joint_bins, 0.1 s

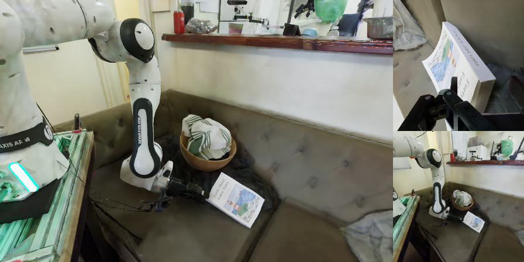R joints 40 84 -11 -111 -129 114 139, 467 17 -229, 84 -34 -41, -16 57 -81, 67. Camera 254 -492 391, 29 82 -49, 94 -34 -1

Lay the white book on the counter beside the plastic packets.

126 128 128 129 127 128 128 193
